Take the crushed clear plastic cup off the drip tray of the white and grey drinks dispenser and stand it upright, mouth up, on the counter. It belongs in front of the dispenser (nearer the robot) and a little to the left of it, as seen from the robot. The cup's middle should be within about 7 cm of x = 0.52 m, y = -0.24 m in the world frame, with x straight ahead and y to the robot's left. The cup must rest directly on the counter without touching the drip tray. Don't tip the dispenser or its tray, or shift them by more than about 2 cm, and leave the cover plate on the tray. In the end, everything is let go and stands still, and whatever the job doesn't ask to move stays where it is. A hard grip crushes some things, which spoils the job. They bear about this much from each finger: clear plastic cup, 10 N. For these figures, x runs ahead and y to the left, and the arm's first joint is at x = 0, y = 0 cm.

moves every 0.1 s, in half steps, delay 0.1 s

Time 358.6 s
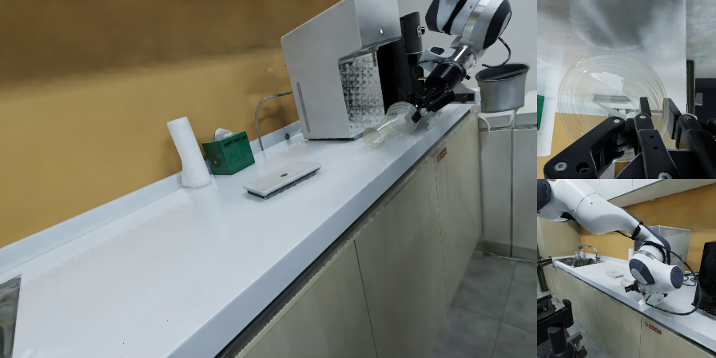C518 R586543431418548468539506408015e622443357

R493486484510512501500e503458466
R495492488508510501500
R497496490508508501500
R497498492506506502500
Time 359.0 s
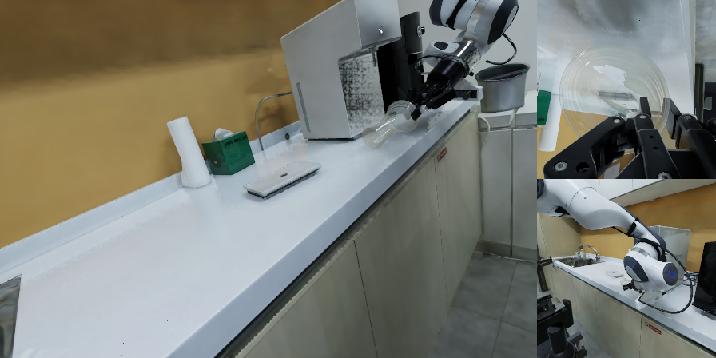C518 R585542430417549473536510407015e623438353

R495496490504506502500
R495498490
R497500492
R500502496
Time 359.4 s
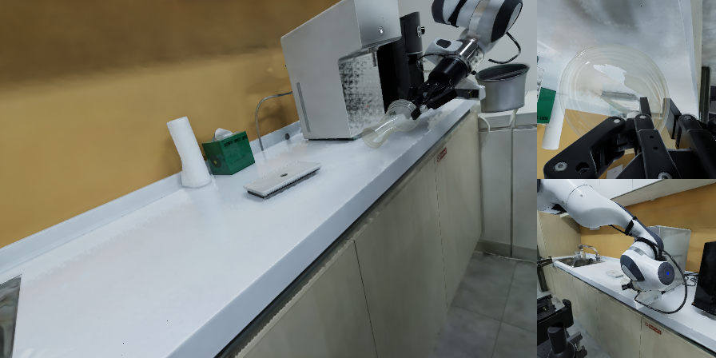C518 R585541430416549476534512407015e623436352

hold
hold
hold
hold
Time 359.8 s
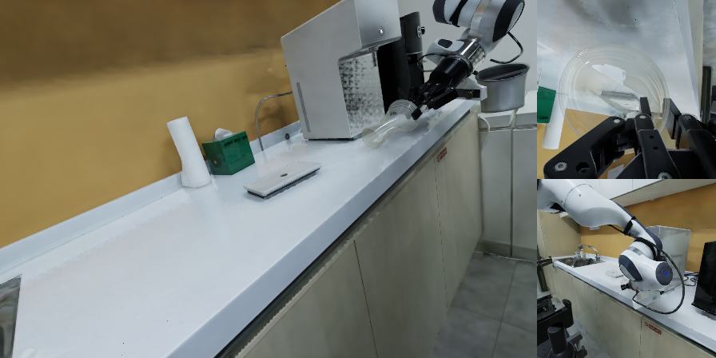C518 R585541429416549477533512406015e623435351

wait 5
R498492496507508491500
R495482490515516483500
R495472480520524476500
R493460464522526470500
R495454454524528468500
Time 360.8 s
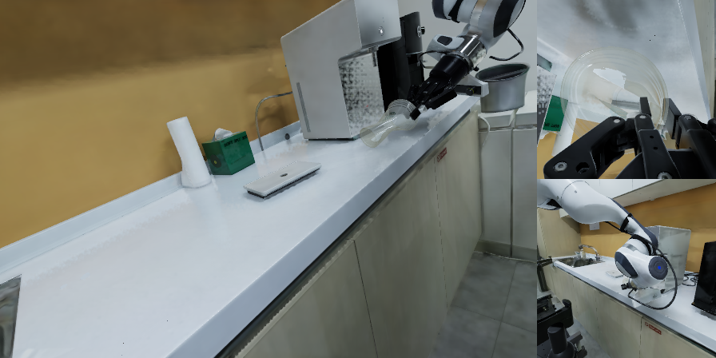C518 R585541431418556487527516405015e621431346

R496454450524528468500
R500456450522530468500
R502460452522530468500
R503464456520528468500
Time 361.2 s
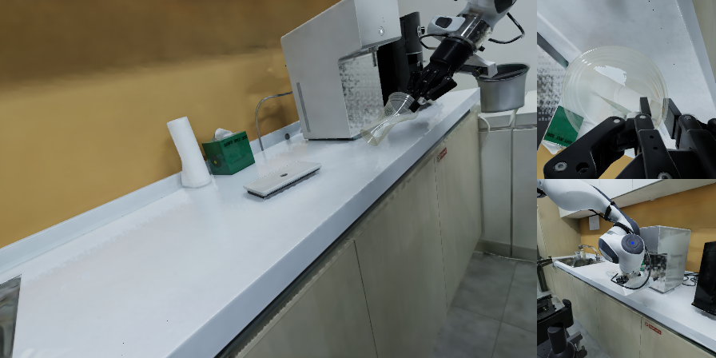C518 R585536429428569506517525405015e616419331

R499468460520526468500
R495470466518520469500
R494470470518514469500
R490472475516510469500
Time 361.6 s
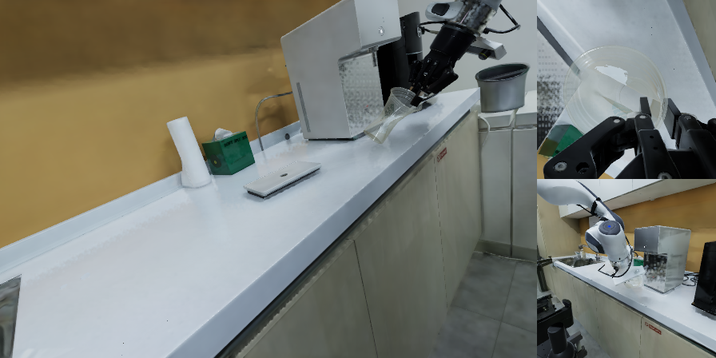C518 R585532427441578521511534407015e612413318

R488476475513508465500
R482480473507506461500
R476480470503506460500
R470482470501506460500
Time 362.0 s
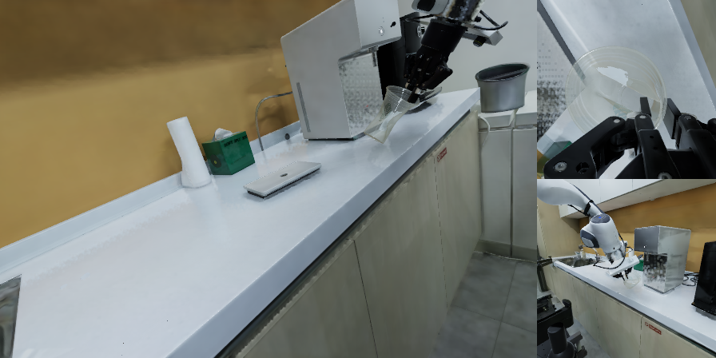C518 R583530426457585529514538409015e610411310

R468482470501508460500
R468486470503510460500
R468488472503510460500
R480492477502508472500
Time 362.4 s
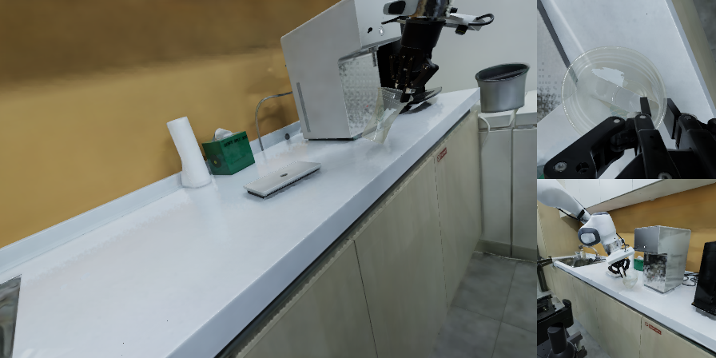C518 R577528423476592530520535409015e608410306

R487492481504510476500
R495494484504510476500
R495494486504510476500
R497494486503508482500
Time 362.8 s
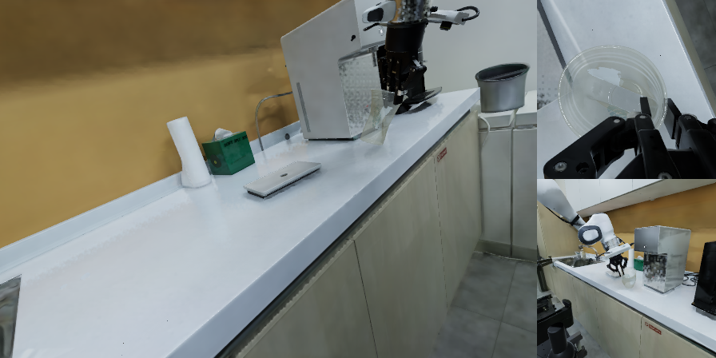C518 R573528421489594532522533408015e606410305

R497496486503508484500
R501496488503508482500
R499496486500508480500
R497496486500508478500
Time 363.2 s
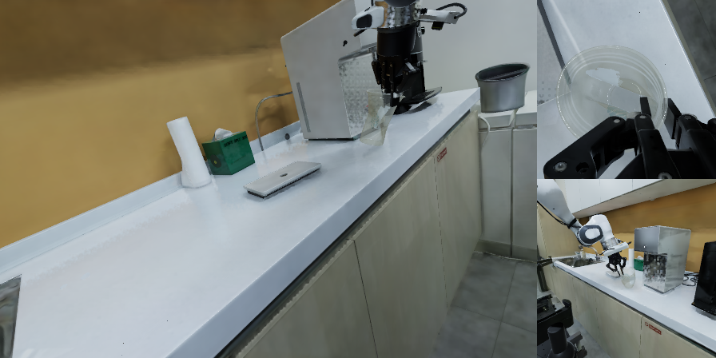C518 R571528420497594534523533408015e606410304

R497492492501508482500
R504490498501506488500
R508490501501506492500
R512492503502504494500
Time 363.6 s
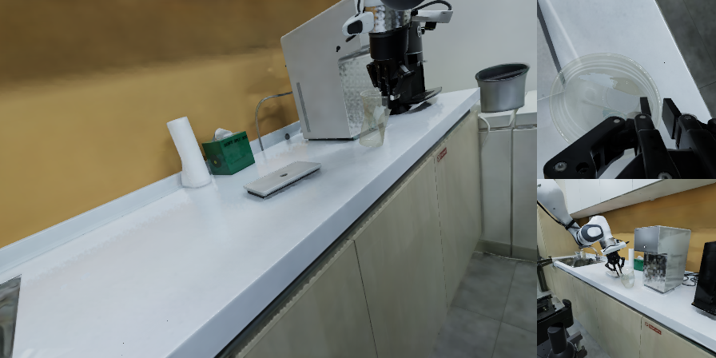C518 R569529418503594534523532408015e605410304

R512492503502504494500
R510492503502504494500
R508492501
R504494500
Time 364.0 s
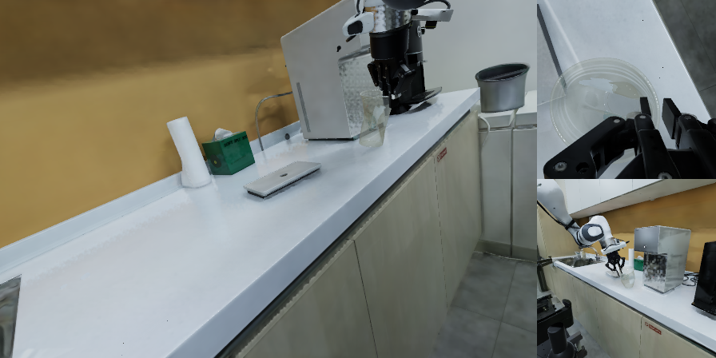C518 R570528419505594534522532408015e605410304

R502496500
hold
hold
hold
